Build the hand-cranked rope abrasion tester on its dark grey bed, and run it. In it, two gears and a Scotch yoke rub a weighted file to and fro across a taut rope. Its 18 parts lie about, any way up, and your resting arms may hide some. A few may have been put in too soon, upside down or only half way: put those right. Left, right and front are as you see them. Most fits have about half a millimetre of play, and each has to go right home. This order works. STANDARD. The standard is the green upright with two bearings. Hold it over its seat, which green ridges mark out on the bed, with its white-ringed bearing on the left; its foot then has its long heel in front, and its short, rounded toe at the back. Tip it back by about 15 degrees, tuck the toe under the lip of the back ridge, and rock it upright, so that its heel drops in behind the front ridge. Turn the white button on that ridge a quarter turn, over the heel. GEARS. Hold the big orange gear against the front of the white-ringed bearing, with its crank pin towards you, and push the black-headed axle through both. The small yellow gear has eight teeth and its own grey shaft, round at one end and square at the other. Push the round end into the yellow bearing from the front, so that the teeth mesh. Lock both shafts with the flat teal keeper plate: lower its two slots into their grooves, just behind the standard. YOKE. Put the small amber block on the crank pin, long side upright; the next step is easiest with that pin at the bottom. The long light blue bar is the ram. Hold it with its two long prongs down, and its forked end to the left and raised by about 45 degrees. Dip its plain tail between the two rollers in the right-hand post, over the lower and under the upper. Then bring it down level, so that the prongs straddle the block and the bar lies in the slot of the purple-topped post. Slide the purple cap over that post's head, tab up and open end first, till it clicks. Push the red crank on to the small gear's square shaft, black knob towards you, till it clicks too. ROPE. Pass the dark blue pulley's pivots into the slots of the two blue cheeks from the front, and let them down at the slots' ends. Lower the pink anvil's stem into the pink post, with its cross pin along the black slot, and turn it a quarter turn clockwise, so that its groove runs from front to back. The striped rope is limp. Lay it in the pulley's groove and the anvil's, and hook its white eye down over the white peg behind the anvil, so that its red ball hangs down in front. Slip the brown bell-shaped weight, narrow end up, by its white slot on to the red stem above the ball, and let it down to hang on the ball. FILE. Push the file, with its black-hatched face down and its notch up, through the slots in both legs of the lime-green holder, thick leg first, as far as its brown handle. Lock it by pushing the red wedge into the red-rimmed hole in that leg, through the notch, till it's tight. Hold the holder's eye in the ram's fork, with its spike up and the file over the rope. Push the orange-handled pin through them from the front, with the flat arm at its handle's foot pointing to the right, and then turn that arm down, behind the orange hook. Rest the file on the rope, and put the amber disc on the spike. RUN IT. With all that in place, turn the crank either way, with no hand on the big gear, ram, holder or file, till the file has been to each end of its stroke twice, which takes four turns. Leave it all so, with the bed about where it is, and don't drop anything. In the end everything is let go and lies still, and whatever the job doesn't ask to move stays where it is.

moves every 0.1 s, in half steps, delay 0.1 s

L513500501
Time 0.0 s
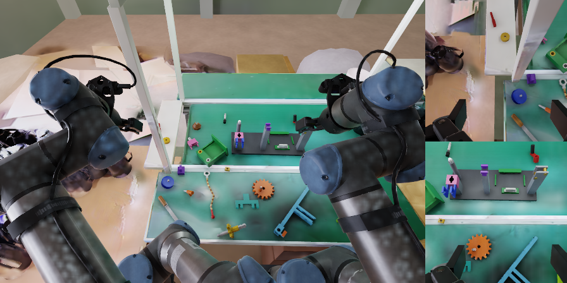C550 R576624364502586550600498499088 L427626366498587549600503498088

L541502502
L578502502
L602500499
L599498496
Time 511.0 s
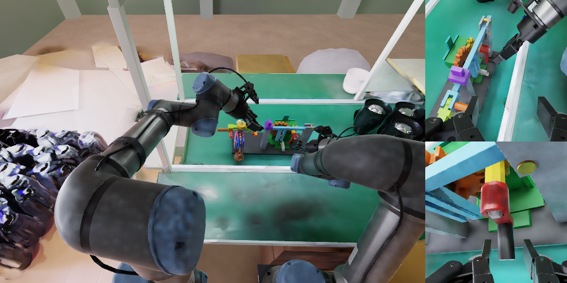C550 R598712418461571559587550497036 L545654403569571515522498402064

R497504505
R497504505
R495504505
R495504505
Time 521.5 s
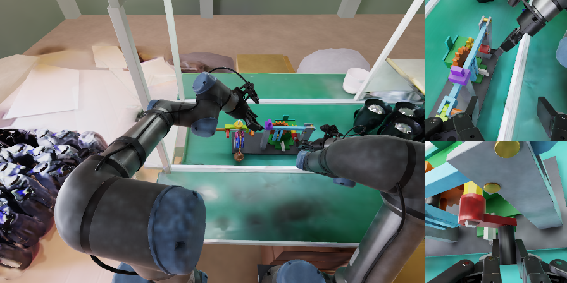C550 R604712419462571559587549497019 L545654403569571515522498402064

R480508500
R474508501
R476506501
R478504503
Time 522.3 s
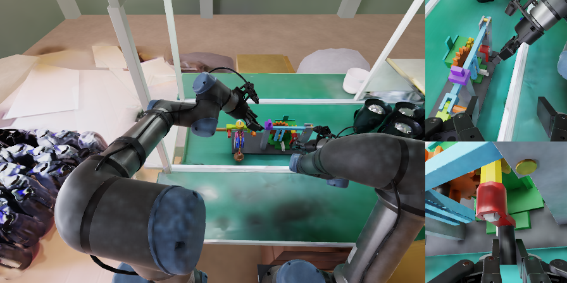C550 R597713419462571559587550497019 L545654403569571515522498402064

R486496501
R488498500
R480486500
R470476502
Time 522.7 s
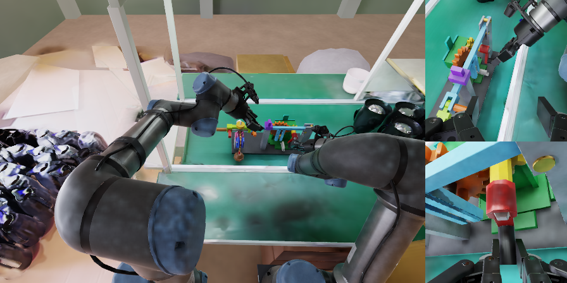C550 R594712419462571559587549497019 L545654403569571515522498402064

R476478501
R490492500
hold
hold
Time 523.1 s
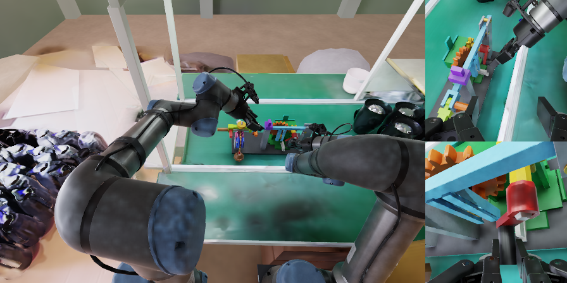C550 R592710420462571559587550497019 L545654403569571515522498402064

R490484502
R480468502
R482454502
R490452500
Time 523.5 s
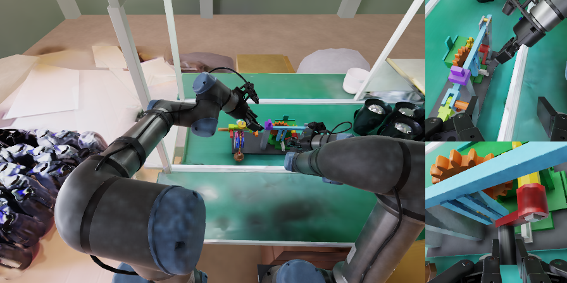C550 R590706420462571559587549497019 L545654403569571515522498402064

R504452499
R513450501
R527456501
R533460499
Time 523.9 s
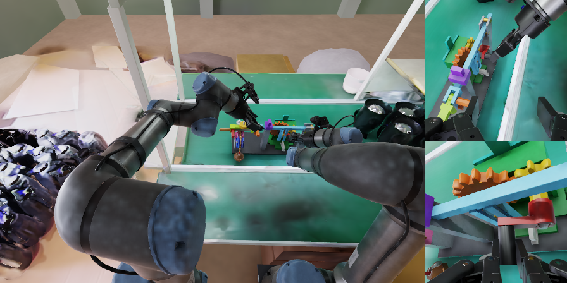C550 R591697420462571559587550496019 L545654403569571515522498402064

R535474499
R535482501
R533488501
R533494499
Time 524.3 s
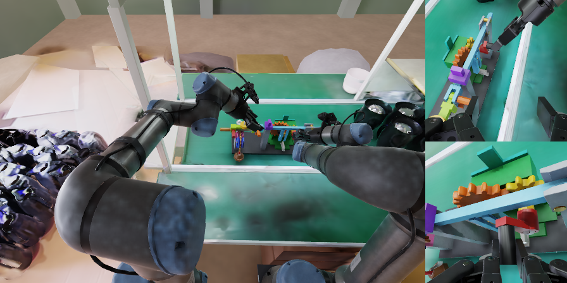C550 R598693419462571559587549497019 L545654403569571515522498402064

R533502499
R535506499
R523504501
R520508500
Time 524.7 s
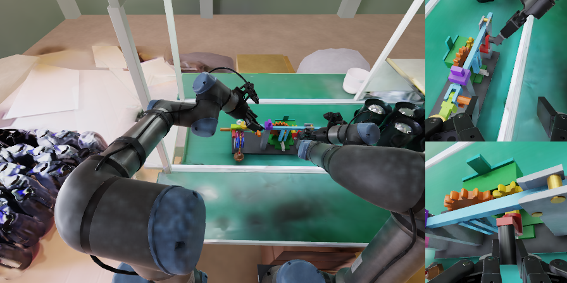C550 R603694419462571559587549497019 L545654403569571515522498402064

R520514500
R529520500
R518514500
R516518501
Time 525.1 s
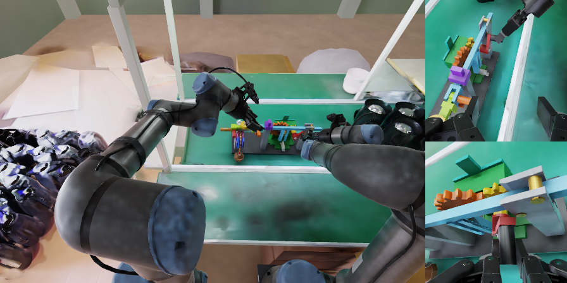C550 R607696419462571559587549497019 L545654403569571515522498402064

R514522499
R518530500
R512520500
R508522500
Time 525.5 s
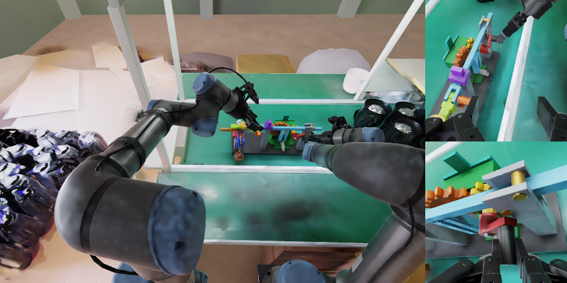C550 R609700419462571559587549497019 L545654403569571515522498402064

R504524501
R504534501
R502524500
R498524500
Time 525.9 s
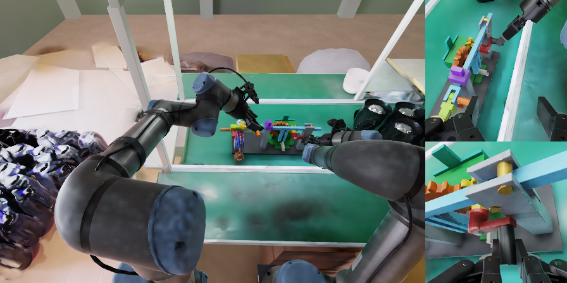C550 R610704419462571559587549497019 L545654403569571515522498402064

R494526499
R490534500
R492524500
R486520501
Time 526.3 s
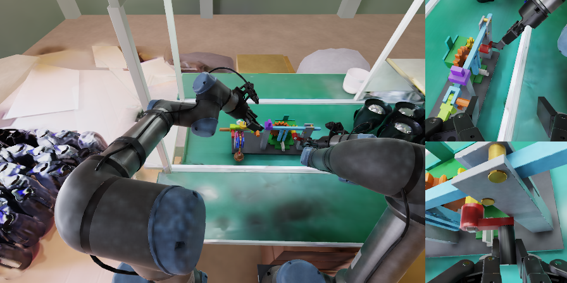C550 R608708419462571559587549497019 L545654403569571515522498402064

R482520500
R476528501
R472524502
R470518502
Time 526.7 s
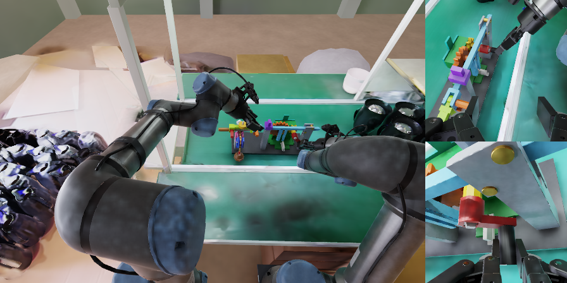C550 R604712419462571559587549497019 L545654403569571515522498402064

R467514501
R480510500
R478506501
R476502501
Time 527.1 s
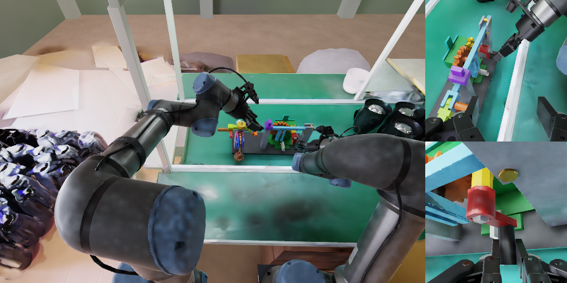C550 R601713419462571559587549497019 L545654403569571515522498402064

R465500501
R478498501
R478492501
R478488501
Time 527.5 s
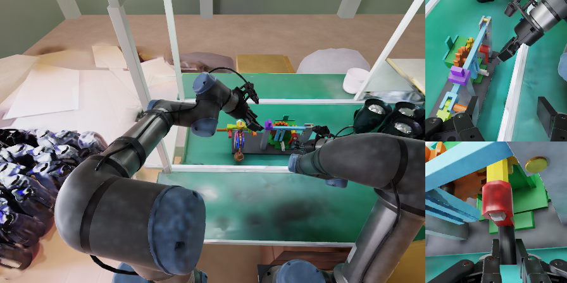C550 R596713419462571559587549497019 L545654403569571515522498402064

R470482502
R482488502
R480480502
R478472501
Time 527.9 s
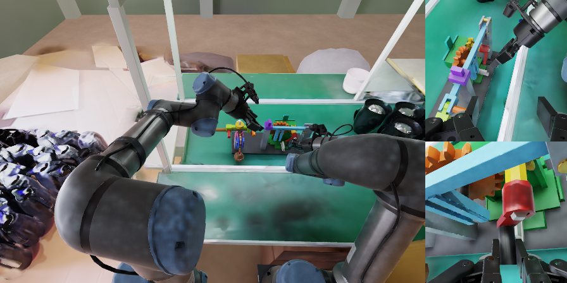C550 R593711420462571559587549497019 L545654403569571515522498402064

R478456501
R486452501
R498450500
R506450501
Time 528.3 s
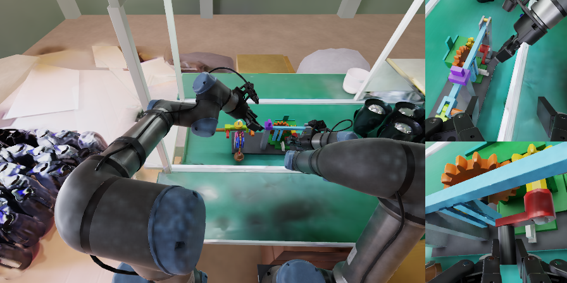C550 R589703420462571559587549497019 L545654403569571515522498402064

R518454500
R527458501
R531468500
R531478500
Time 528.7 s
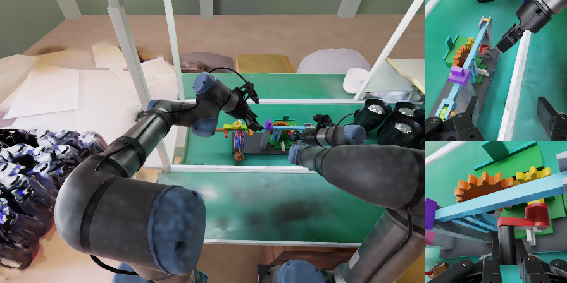C550 R593695419462571559587549496019 L545654403569571515522498402064

R531484500
R521490502
R522494499
R524498499
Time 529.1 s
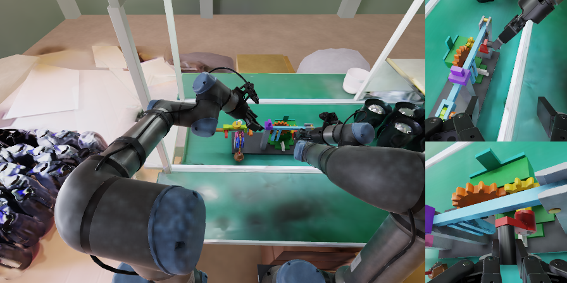C550 R598693419462571559587550497019 L545654403569571515522498402064

R535500499
R533506501
R533512499
R531516500
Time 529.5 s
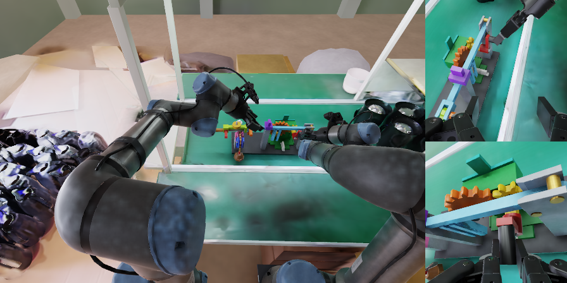C550 R604694419462571559587549497019 L545654403569571515522498402064

R520512500
R516516501
R516520501
R522526499
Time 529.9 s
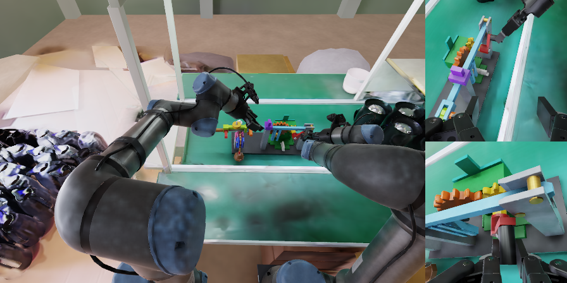C550 R607697419462571559587549497019 L545654403569571515522498402064

R515518501
R508520500
R506524501
R508534500
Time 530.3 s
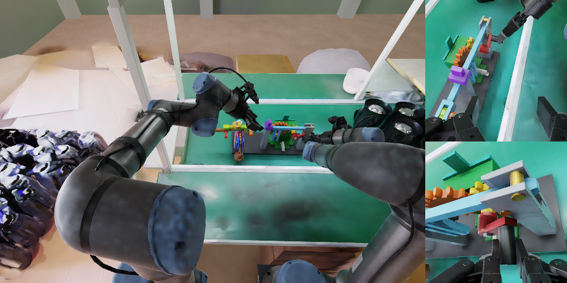C550 R609701419462571559587549497019 L545654403569571515522498402064

R504536499
R498536500
R494534499
R494524499
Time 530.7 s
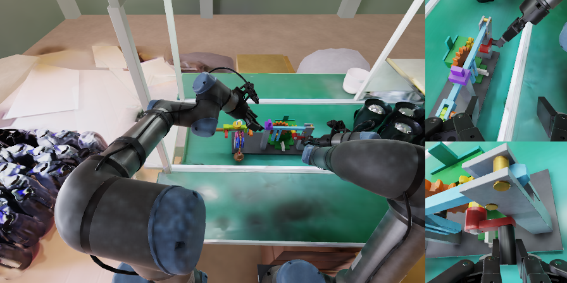C550 R609706419462571559587549497019 L545654403569571515522498402064

R490522500
R486524501
R480530500
R486520501
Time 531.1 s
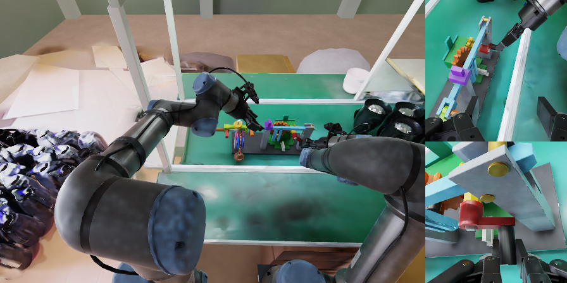C550 R607710419462571559587549497019 L545654403569571515522498402064

R482516500
R478516501
R469520500
R468514503
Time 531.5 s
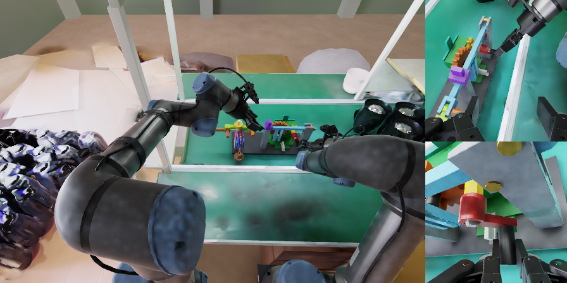C550 R604712419462571559587549497019 L545654403569571515522498402064

R465508501
R465504501
R478502501
R480496502
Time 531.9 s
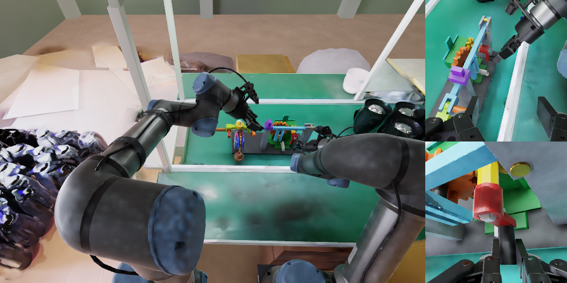C550 R598714419462571559587549497019 L545654403569571515522498402064

R480492500
R474490501
R478490501
R474482501
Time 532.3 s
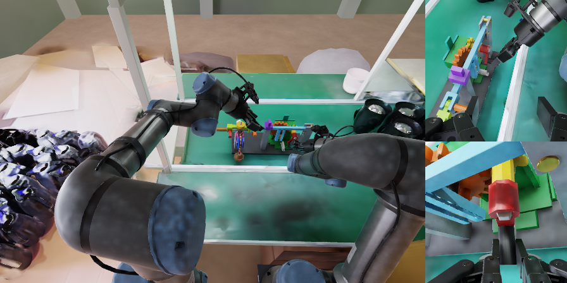C550 R594712419462571559587549497019 L545654403569571515522498402064

R470470502
R474458501
R482454502
R492470500
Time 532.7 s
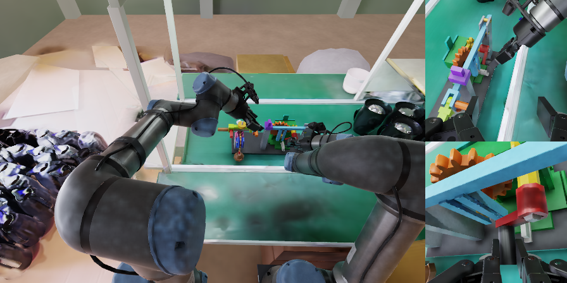C550 R590705420462571559587550497019 L545654403569571515522498402064

R496486501
hold
hold
R500500502500500500519
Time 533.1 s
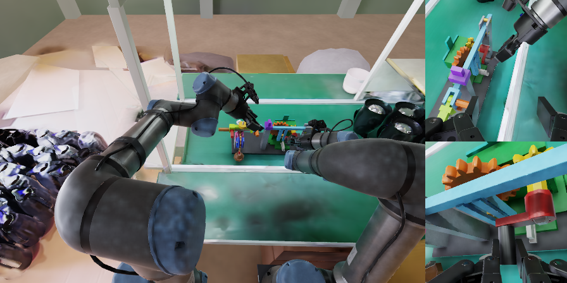C550 R590704420462571559587549497019 L545654403569571515522498402064

R500500502500500500519
R500500500500500500519
R500502500500500500513
hold
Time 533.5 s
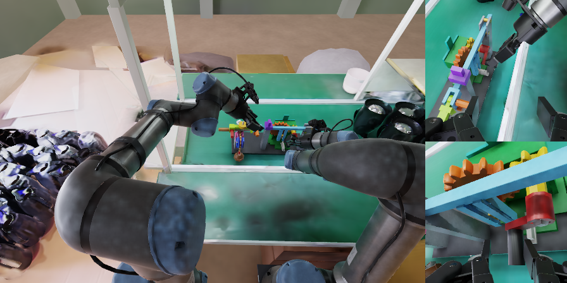C550 R590704420462571559587549497038 L545654403569571515522498402064

hold
hold
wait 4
R507484486
R517468472
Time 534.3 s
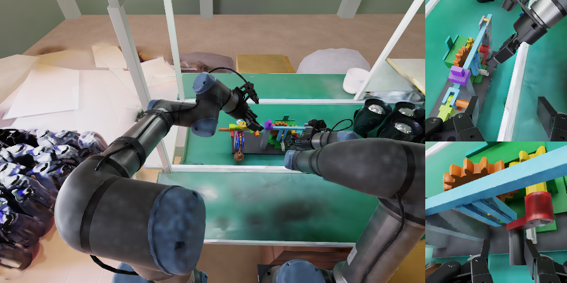C550 R590704420462571559587549497038 L545654403569571515522498402064

R525454462
R527452462
R525452462
R525454462
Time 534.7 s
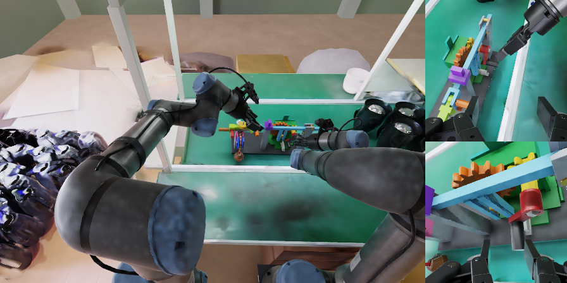C550 R594696413462571559587550497038 L545654403569571515522498402064

R525454462
R525454462
R517468476
R508486490
